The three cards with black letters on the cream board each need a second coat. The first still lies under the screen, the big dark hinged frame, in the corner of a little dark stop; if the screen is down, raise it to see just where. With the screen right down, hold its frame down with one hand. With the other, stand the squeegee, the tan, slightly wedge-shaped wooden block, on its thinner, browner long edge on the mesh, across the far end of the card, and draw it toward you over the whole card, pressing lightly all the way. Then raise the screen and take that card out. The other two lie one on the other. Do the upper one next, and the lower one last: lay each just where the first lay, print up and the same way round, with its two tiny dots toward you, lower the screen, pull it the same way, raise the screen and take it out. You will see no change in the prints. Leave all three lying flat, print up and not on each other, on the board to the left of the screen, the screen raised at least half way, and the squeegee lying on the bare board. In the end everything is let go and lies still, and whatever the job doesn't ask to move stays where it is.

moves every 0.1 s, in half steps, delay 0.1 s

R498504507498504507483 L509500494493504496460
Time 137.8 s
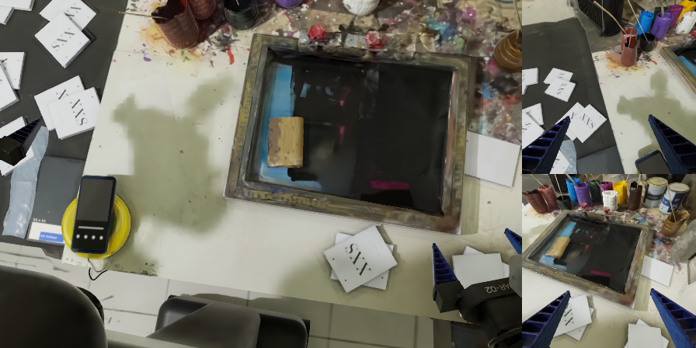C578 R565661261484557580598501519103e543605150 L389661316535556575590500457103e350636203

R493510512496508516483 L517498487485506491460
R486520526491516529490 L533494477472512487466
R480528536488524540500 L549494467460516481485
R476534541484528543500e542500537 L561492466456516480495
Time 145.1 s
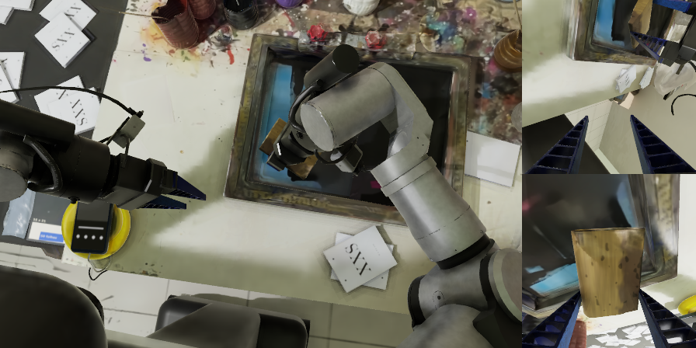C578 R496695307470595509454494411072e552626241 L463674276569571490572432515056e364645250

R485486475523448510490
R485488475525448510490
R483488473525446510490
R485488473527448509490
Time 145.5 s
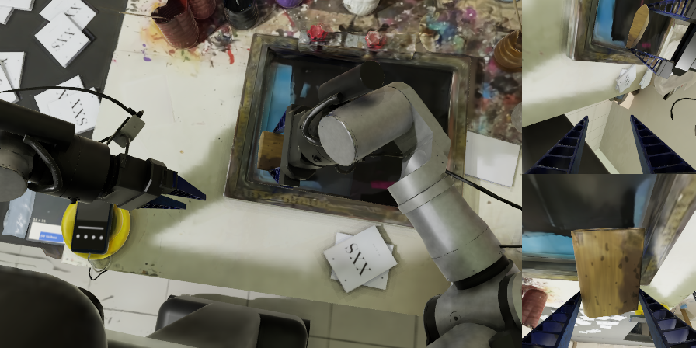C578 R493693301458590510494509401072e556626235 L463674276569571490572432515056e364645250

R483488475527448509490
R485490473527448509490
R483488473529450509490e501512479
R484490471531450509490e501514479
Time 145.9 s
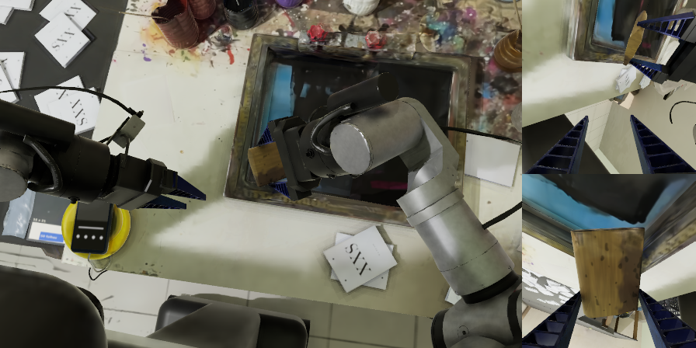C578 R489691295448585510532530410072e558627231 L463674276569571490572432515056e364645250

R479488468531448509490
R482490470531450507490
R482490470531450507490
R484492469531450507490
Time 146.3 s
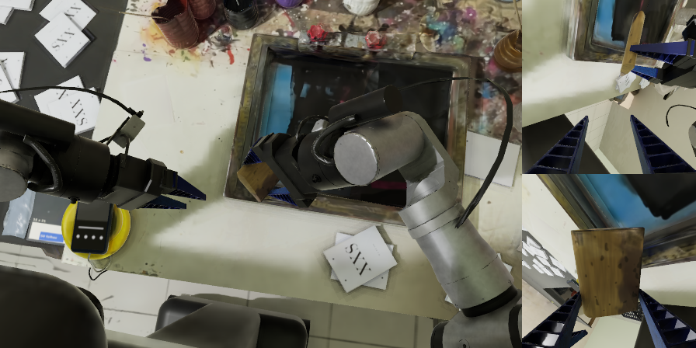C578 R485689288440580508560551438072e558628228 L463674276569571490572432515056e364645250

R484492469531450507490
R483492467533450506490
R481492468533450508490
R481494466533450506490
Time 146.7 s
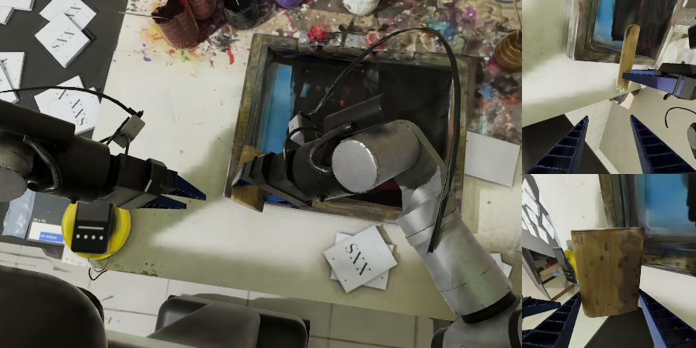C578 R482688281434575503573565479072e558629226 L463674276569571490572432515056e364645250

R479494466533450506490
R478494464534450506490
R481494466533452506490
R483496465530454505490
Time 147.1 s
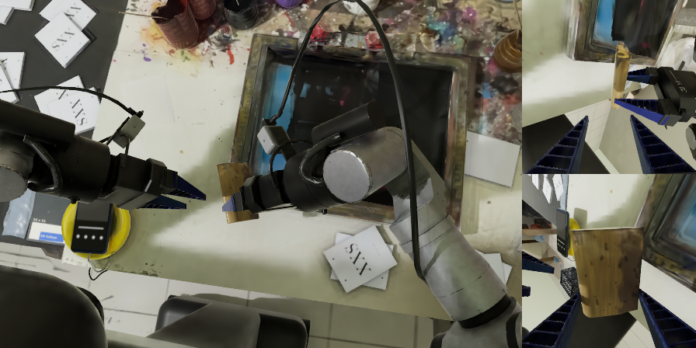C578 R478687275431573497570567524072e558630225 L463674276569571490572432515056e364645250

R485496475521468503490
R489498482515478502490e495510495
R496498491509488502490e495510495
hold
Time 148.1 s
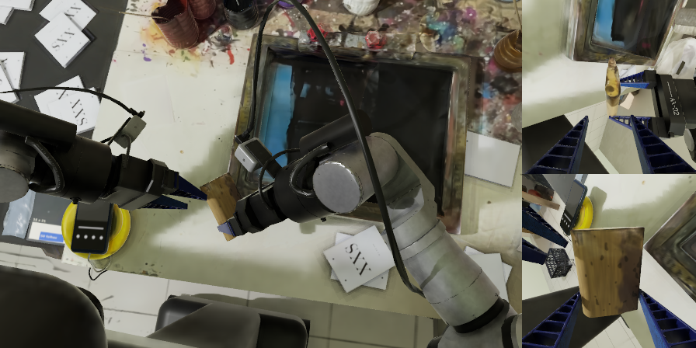C578 R475687270431572492560563549072e557631224 L464675276570571490572432515056e365645250

L541536491
L541538490
L535536491
L521524495
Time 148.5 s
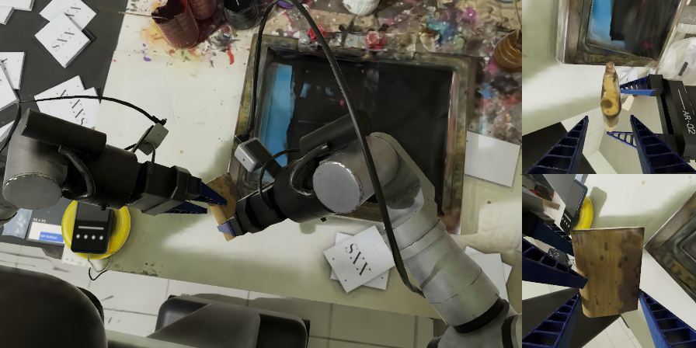C578 R475687270431572492560563549072e557631224 L472681274570571490572432515056e370648249

L510514498
L502506501
hold
hold
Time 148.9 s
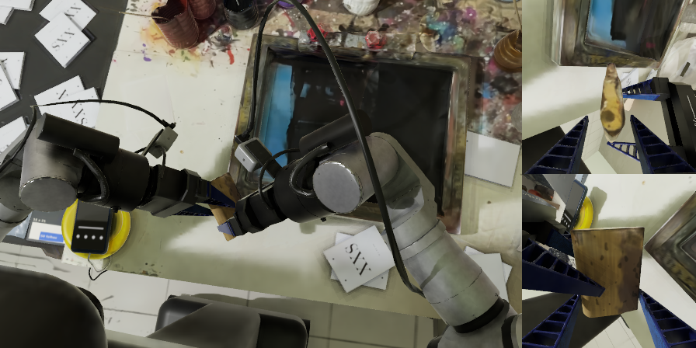C578 R475687270431572492560563549072e557631224 L474684274570571490572432515056e372649249

hold
L500502500500500500460
L500502500500500500460
L500500500500500500460
L500502500500500500477
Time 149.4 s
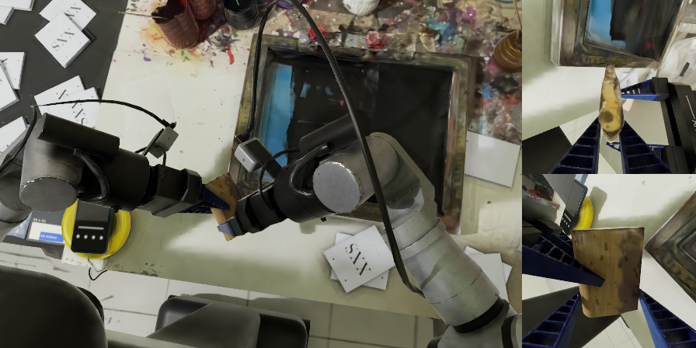C578 R475687270431572492560563549072e557631224 L474683274570571490571432515022e372649249

L498504499500500502480
L498502499500500502480
L498502499500500500480
hold
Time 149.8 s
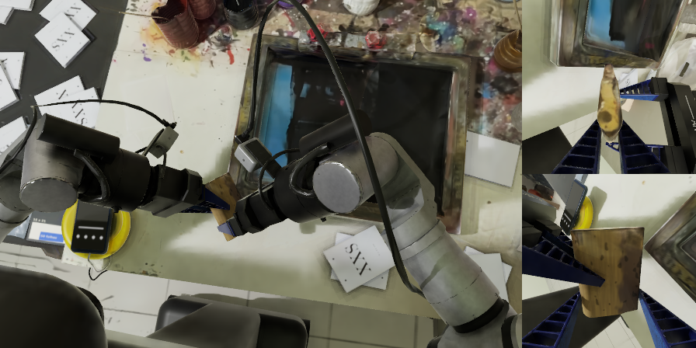C578 R475687270431572492560563549072e557631224 L474683274570571491571432515021e372650249

hold
hold
hold
hold
R500500502500500500532
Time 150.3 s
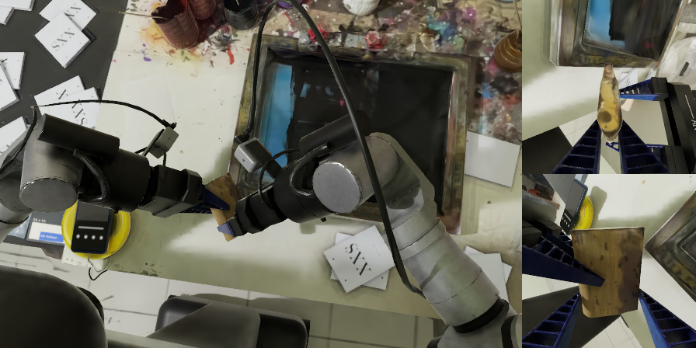C578 R475687270431572492560563549072e557631224 L474683274570571490571431515021e372650248

R500500502500500500532
R511492501500500498523 L502498501
R519482501500500498505 L505496503
R545470505501502498500 L500496502
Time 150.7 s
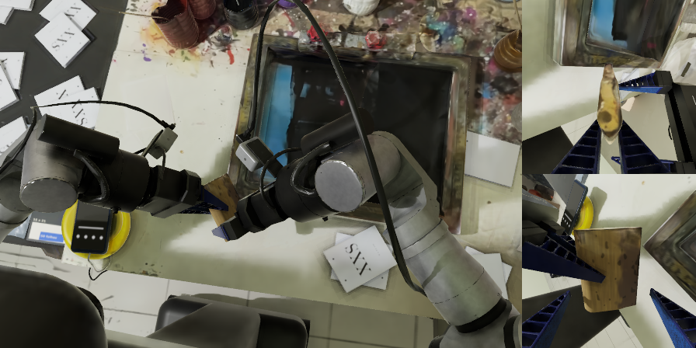C578 R476685270431572492560563549102e558630224 L473684274569571490572432515021e372650248

R566462508503506497500 L497496503498498500490
R592478511513514493500 L479492516489486499490
R608496511518520489500 L462488528483476498490
R620512510519524485500 L441486544475464498490
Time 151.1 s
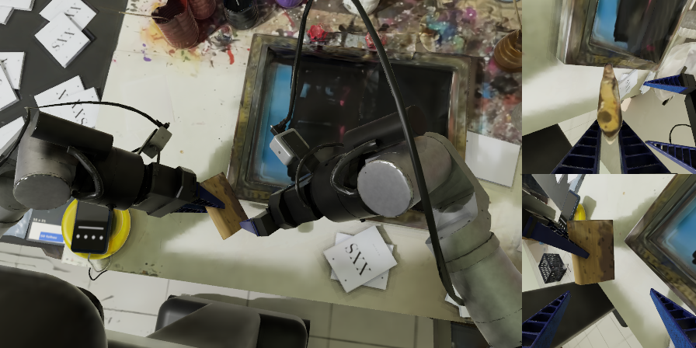C578 R492679273433574502566558548103e565622216 L471683275570570491570433523021e370649247

R625522511522528482500 L431482551467456498490
R627528511524530481500 L426484556468452502490
R626530507522530480500e502472411 L428484556468450504490
R628534506519532479500e492484420 L431480553470450506490
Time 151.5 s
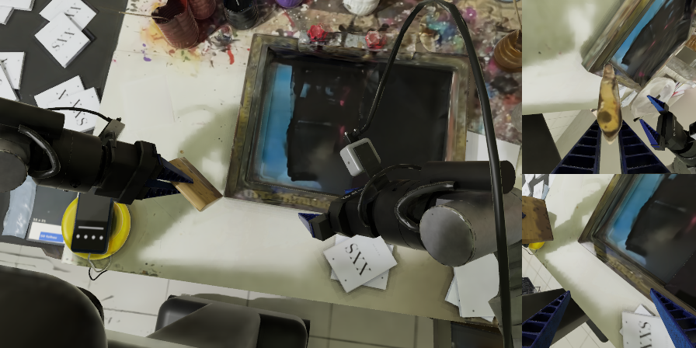C578 R518683277446580528582540542103e570613198 L457680285572569497557443559021e363647242

R626534509519534479500 L435480552473450509490
R628538508517536477500 L440480548476450510490
R626538507517536477500 L444482547478450512490
R624542507513540478500 L454484539484460508490
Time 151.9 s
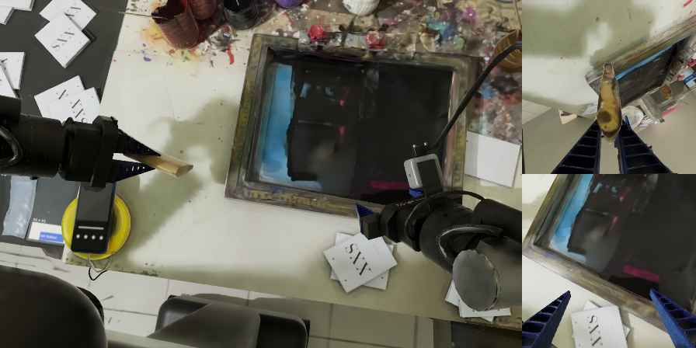C578 R544690280470581551595520524103e567611185 L444677296566575509532462587021e359645241

R624544509509542479500 L467486531487468507490
R613544512508538482500 L480492520493482506490
R604546512504538484500 L494492510500494502490
R573536510501528489500 L499496504
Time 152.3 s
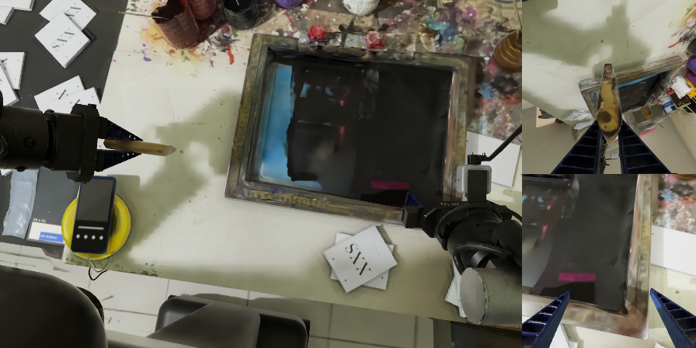C578 R570699283499579562600504496103e563617180 L438675301560579514516471594021e358644242

R545526507500518494500 L499496502
R521516501500508498500
R503508497
R500504498
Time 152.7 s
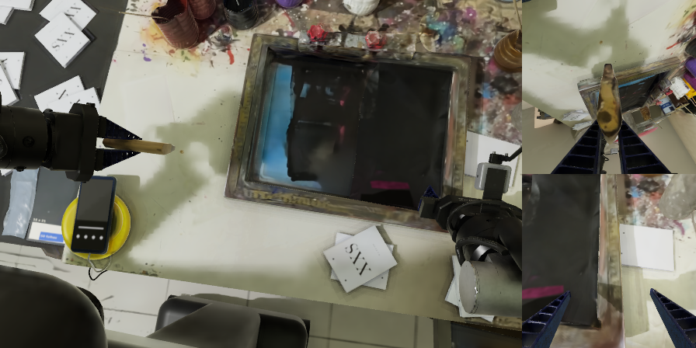C578 R579703284510578562599500485103e560623182 L437675301560579515515471594021e358644242

R500504498
R498504499
R497504497
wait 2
R500512500
R501522504
R501536510
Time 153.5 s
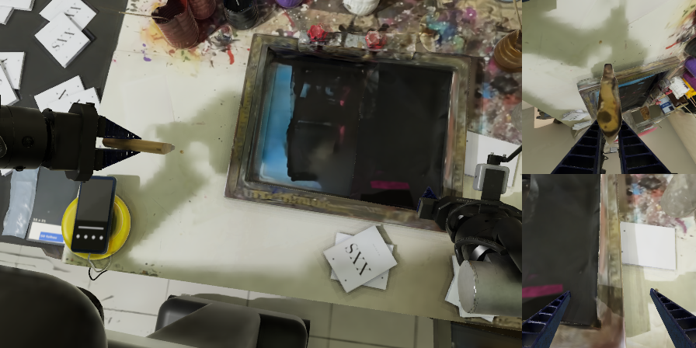C578 R579704284509578562599500485103e560624183 L437675301560579515515470594021e358644242

R501546512
R501542510
R502532508
R501520506
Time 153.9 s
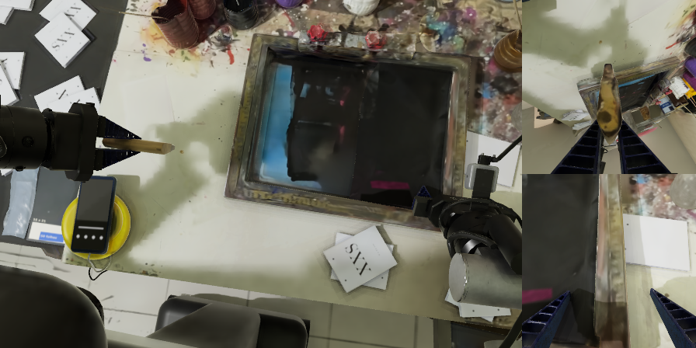C578 R579713286509578562599500485103e558628186 L437675301560579515515470594021e358644242

R501512504
R501504504
hold
hold
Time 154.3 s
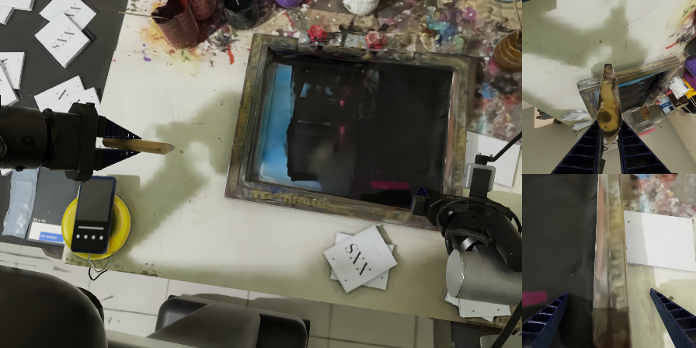C578 R579715287509578562599500485103e558630187 L437675301560579515515470594021e358644242

hold
R500498500500500500460
R500498500500500500460
R500500500500500500460
R502500500500502500464
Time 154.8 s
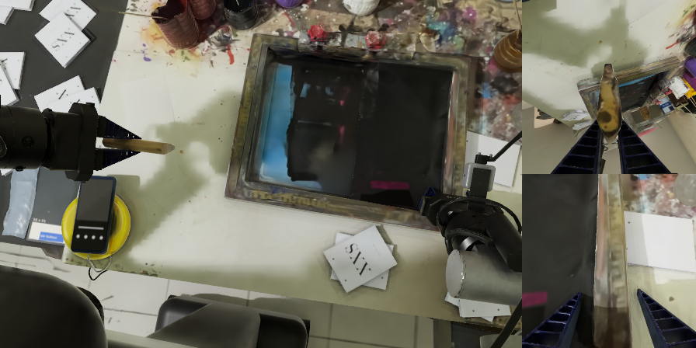C578 R579715287509578562599500485064e558630187 L437675301560579515515470594021e358644242

R502500500500502500477
R500500500500500500491
R498498500500500500495
R498496500500500500495
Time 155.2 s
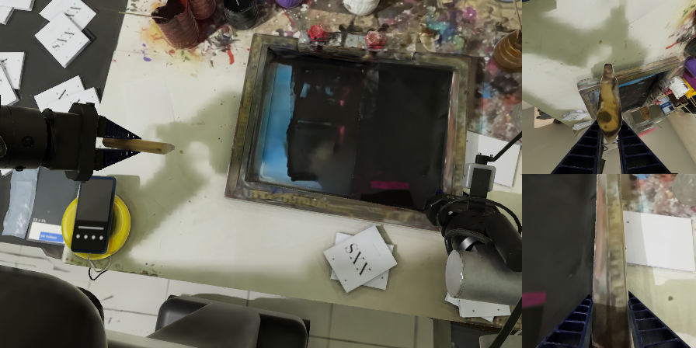C578 R579715287510578562599500485039e558630187 L437675301560579515515470594021e358644242

R499484502502500501495
R499474504504500501505
R500454508500500500500
R501436512496500499500
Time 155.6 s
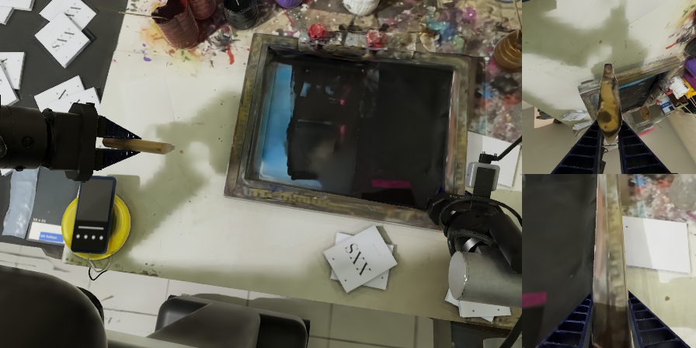C578 R579711287510578562599500484039e559628187 L437675301560579515515470594021e358644242

R503424518488498501500
R502422522482498503500
R503420528480498501500
R504420532480498501500
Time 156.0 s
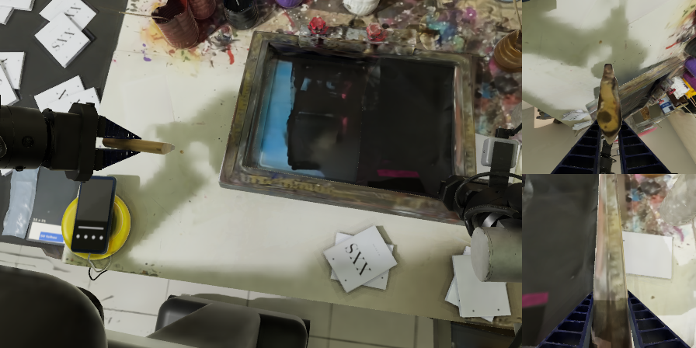C578 R579697290508584553599500484039e565620193 L437675301560579515515470594021e358644242

R504422538480498503500
R504426540480500503500
R506428546480500503500
R507428550480500503500
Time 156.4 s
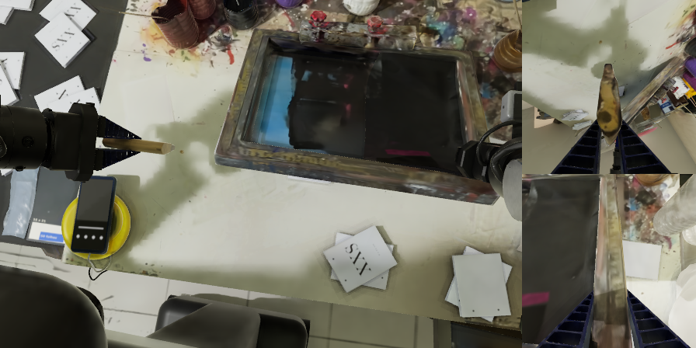C578 R581682296506592538599500485039e570612208 L437675301560579515515470594021e358644242

R508430554482500503500
R507430558484500502500
R507438560486500503500
R507440560490500502500
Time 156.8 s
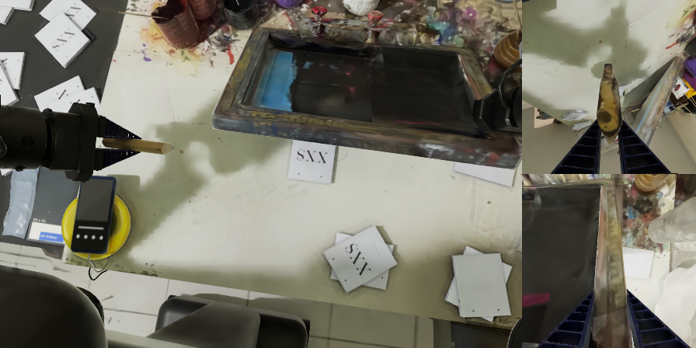C578 R582669306504597525599500485039e568606229 L437675301560579515515470594021e358644242

R507454550494500501500
R504464540496500501500
R502480522
R499488513
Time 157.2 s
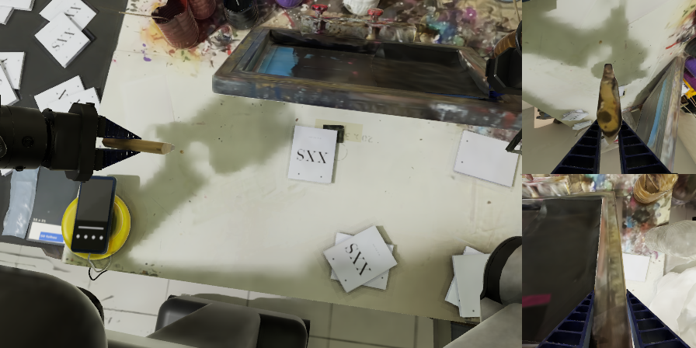C578 R583661314503598519599500485039e563600244 L437675301560579515515470594021e358644242

R499494504
R499494504e502488500
R499494504
R499494502
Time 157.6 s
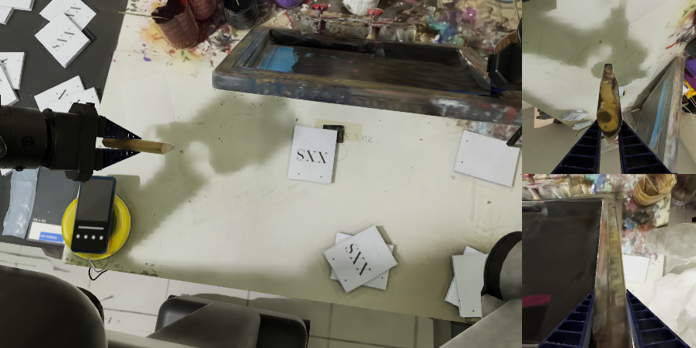C578 R584661315503598519599500485039e562599245 L437675301560579515515470594021e358644242

R499496502
R499496502
R499496502
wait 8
R498498499502500500514
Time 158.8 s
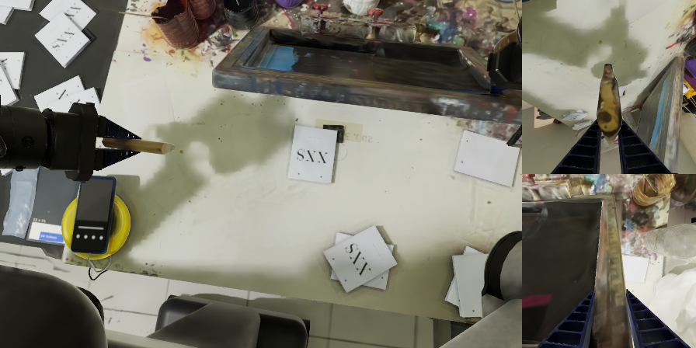C578 R584661315503598519599500485039e562599245 L437675301560579515515470594021e358644242

R497498497
R499514482504502499496
R500528469506502499490
R498546451508500498494
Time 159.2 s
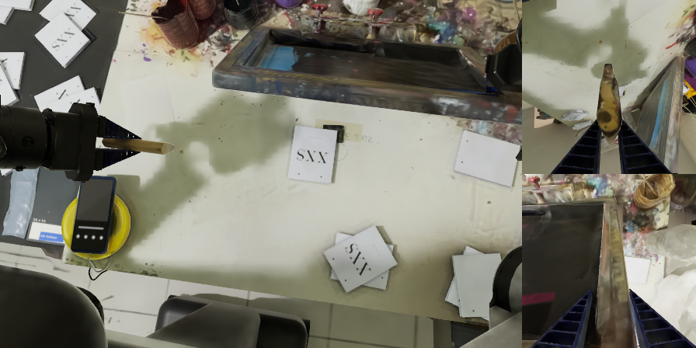C578 R583660314504597523599500485044e565600239 L437675301560579515515470594021e358644242

R491560440510500498500
R490578428512498497500
R488582429516498498500e527498381
R488586431516500498500e517494388
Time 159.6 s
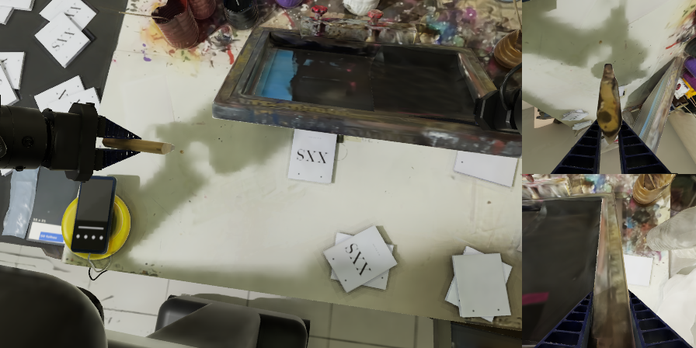C578 R582670305506593536599500484042e571604220 L437675301560579515515470594021e358644242

R489590433516500498500
R488594437518500497500 L506500500
R486598439518500497500 L511500503498500500490
R486600446516500500500 L542500510491502504490
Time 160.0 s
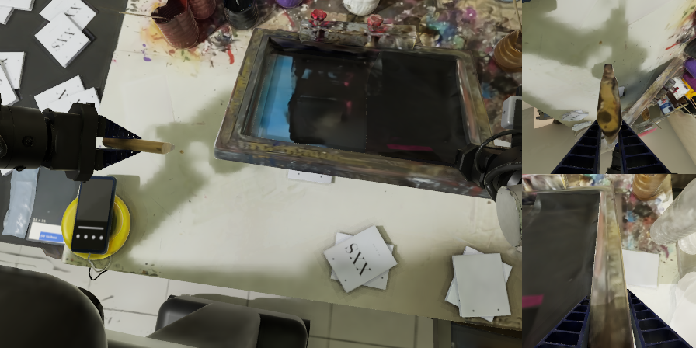C578 R581685296509585552599498485042e572606200 L438675301559579515515471595021e360644243

R487602450517500502500 L569502519487502507490
R487602458513500501500 L604502527488504509490
R490604459507502502500 L621510529485504512490
R490590468499502504500 L633514528490502511490
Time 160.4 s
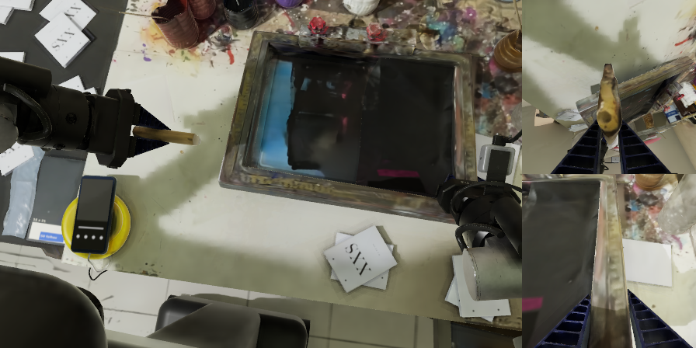C578 R580702291510577564599499485042e566617189 L453676306554584507516481597021e371644257

R491576473493502504500e481538505 L629524527496500509490e600480569
R492552484492500502500e488526509 L627532521501500506490e593482546
R492538486492500502500 L623540522508498506490
R493526487 L624546518512498499490
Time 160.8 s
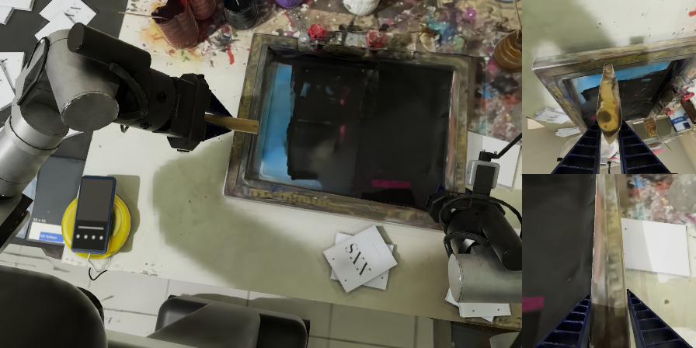C578 R580713288511577562599499484042e562624189 L479682312549587507516483597021e392642270

R493520487 L620548519514500492490
R493516487 L614556518512504489490
R493514487 L612558519513506486490e564482506
R493514487 L583558518510504489490e548478510
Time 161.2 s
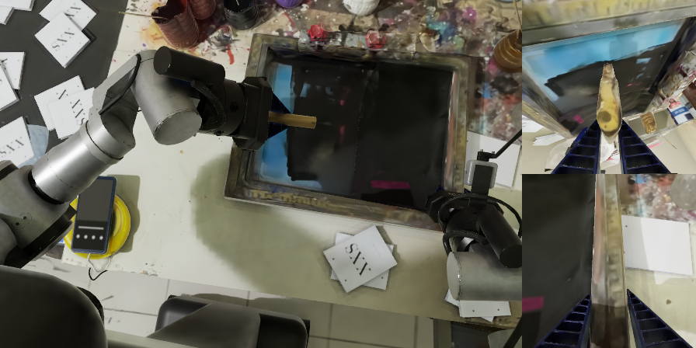C578 R580714288511578562599499484042e562624190 L505691316556582515515472595021e409641269

R493514487 L559558512506504492490
R494510491 L531542507
R497506495 L510530499
R497504497 L502512501e499490513
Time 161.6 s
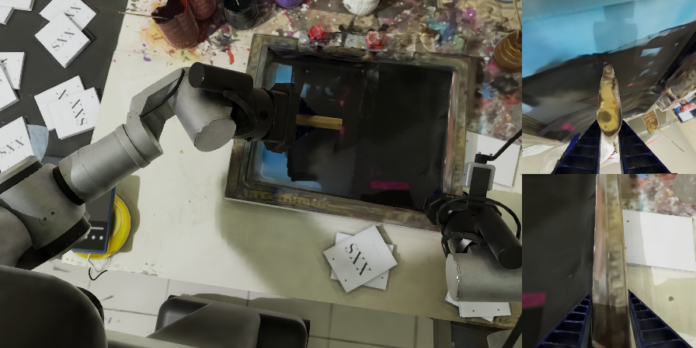C578 R579715287510579561599499484041e562624190 L515701319560578517515468594021e416638270

L505502497e495490514
hold
hold
L502498501
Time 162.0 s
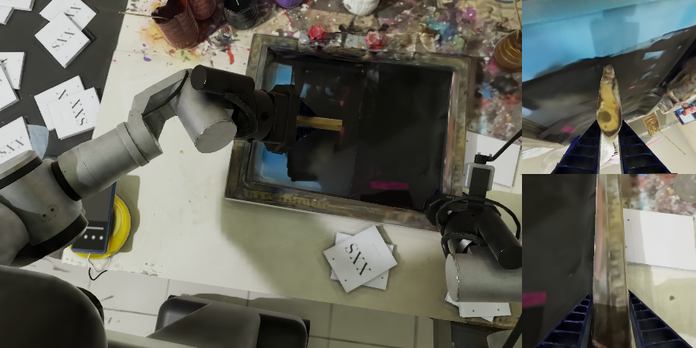C578 R579716287510579561599500484041e562624190 L515703318560578517515468594021e416637271

L502498501
hold
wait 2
R500500500500500500493 L502506500
R500500500500500500493 L502512500
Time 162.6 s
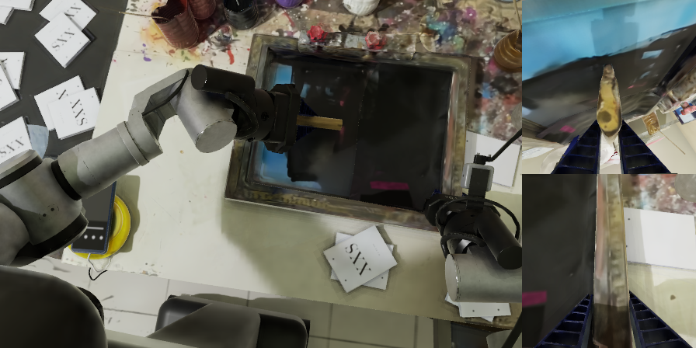C578 R579716287510579561599500485041e562624190 L515703319560578517515468594021e416637271

R500500500500500500494 L501518498
R498502500500500502495 L501518498e501490510
R498502500500500502495 L500514498e497488513
R500500500500500500495 L495512505
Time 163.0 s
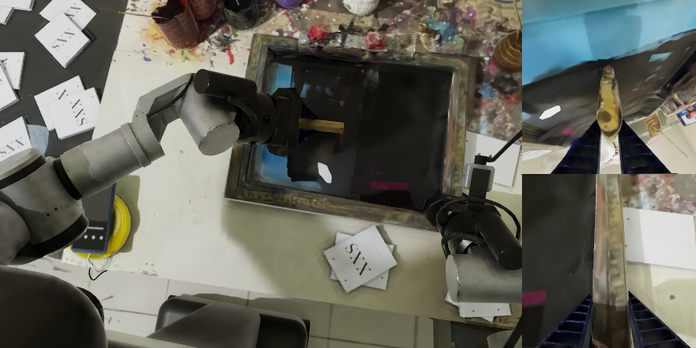C578 R579716286510579561599500484039e562624190 L516706318561578517515468594021e417636272

R498500500500500500505 L497506503
L498504499
L498504499
L498504499
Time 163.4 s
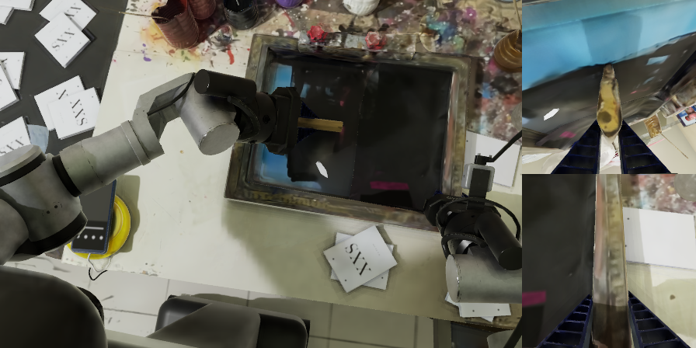C578 R579716286510579561599500484039e562624190 L516706319560578518515467593021e417636272

L498504499
L498504499
L498504499
L498504499
L498504499
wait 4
L497504497
L497504495
L497506488
L496506485
L493504481496502501490e485492512
L493504481e484490517
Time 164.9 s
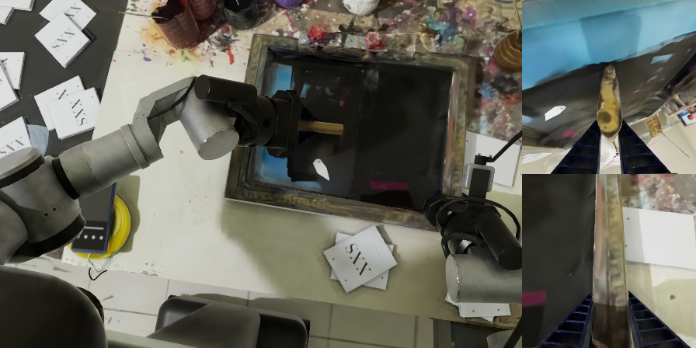C578 R579716286510579561599500484039e562624190 L516706317561578517514468594021e416636272

L492504486499502504490
L493504481
L493504479496500501490
L495504479
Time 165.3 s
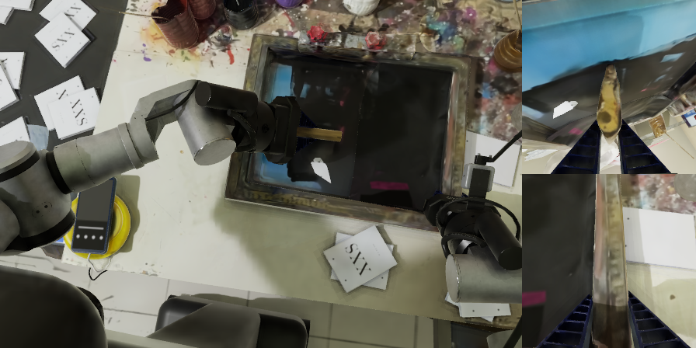C578 R579716286510579561599500484039e562624190 L515706314560578515515470594021e413635274

L495504479496500501490e488494509
L495504479e489490513
L493504481499502502490
L493504479497502503490
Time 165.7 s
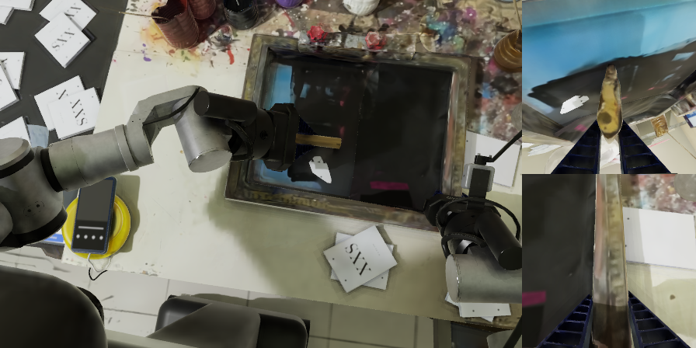C578 R579716286510579561599500484039e562624190 L515706310560579514514472595021e411635275

L493504479
L493504481497500503490
L495504479
L495504479
